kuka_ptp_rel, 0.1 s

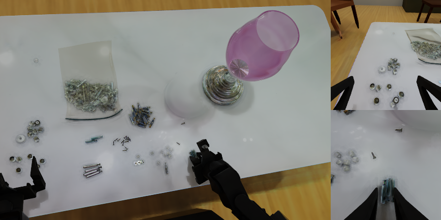R joints -8 25 35 -109 -21 -21 65, 387 -145 24, 55 17 -82, 31 -95 1, 24. L joints -4 -21 18 105 26 -8 -38, 438 381 125, 93 1 -36, 2 -100 2, 99. Camera 306 137 920, 27 -22 -94, -18 -97 18

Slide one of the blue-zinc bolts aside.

R: PTP_REL {A1 -0.07, A2 -0.06, A3 0.03, A4 -0.05, A5 0.06, A6 -0.02, A7 0.10}
R: GRIP(24.8)
L: GRIP(99.0)
